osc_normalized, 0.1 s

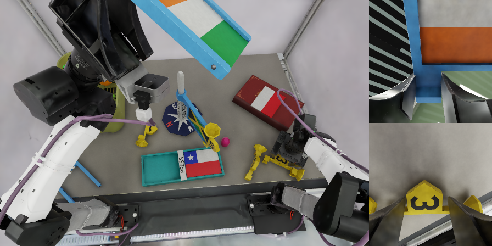R 167 -389 26, 15 -24 -96, -59 -80 11, 69. L 207 93 708, -10 -67 74, 80 -49 -34, 38. Camera -33 32 816, 45 -3 -89, -7 -100 -1

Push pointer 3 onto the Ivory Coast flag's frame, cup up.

[0.000, 0.000, 0.000, 0.000, 0.000, 0.000, -0.57, 0.000, 0.000, 0.000, 0.000, 0.000, 0.000, 1.00]
